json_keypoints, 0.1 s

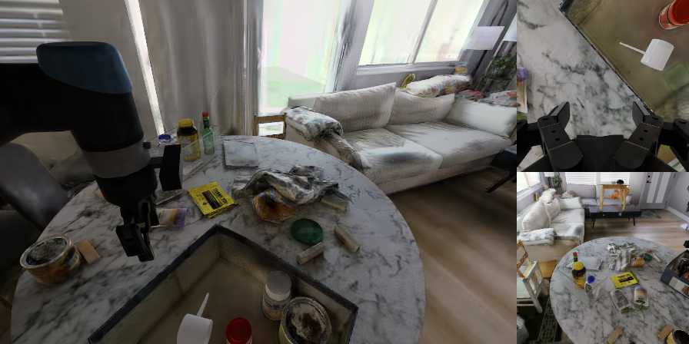R 329 -157 164, 0 -1 -100, -66 -75 1, 72. Camera 213 -466 494, 69 46 -56, 57 -82 2
{"arm": {"points": [328.9, -156.2, 284.4, 358.9, -122.2, 164.1, 298.6, -191.5, 164.6]}}

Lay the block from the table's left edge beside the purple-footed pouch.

{"arm": {"points": [340.8, -82.3, 275.1, 365.2, -43.7, 155.0, 314.9, -120.8, 155.3]}}
